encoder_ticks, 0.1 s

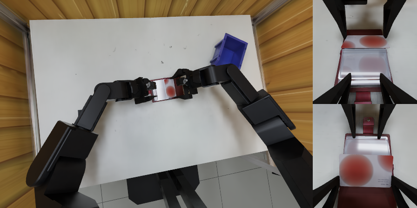R joints -37 22 47 -73 -38 62 47, 412 -31 35, -5 64 -77, 100 7 0, 84. L joints 36 -31 -52 73 31 -57 -16, 408 65 27, 2 -83 -56, -100 -3 0, 47. Camera 320 148 612, 4 -15 -99, -12 -98 14
1622,2300,2577,1215,1617,2748,2587,84,2454,1696,1458,2877,2401,1401,1867,47

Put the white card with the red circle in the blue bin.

1620,2303,2577,1213,1616,2748,2589,79,2456,1697,1458,2878,2401,1400,1868,47
